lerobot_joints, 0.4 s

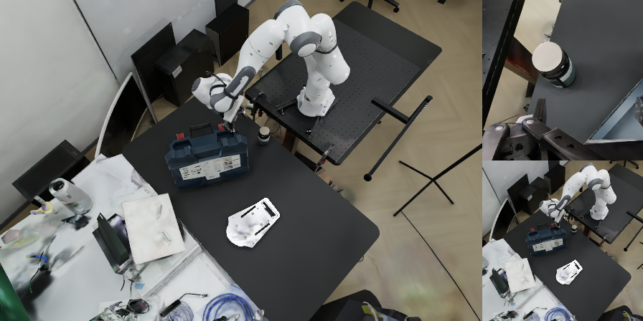R joints -11 24 -20 -121 22 107 34, 383 -165 200, -35 48 -80, 93 24 -27, 84. Camera 1028 431 1520, -33 -31 -89, -68 73 0
{"j1.pos": -11.4, "j2.pos": 23.7, "j3.pos": -20.1, "j4.pos": -121.1, "j5.pos": 21.7, "j6.pos": 107.3, "j7.pos": 34.2, "grip.pos": 99}

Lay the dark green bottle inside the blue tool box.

{"j1.pos": -23.7, "j2.pos": 36.0, "j3.pos": -15.6, "j4.pos": -119.8, "j5.pos": 28.9, "j6.pos": 102.0, "j7.pos": 4.4, "grip.pos": 100}
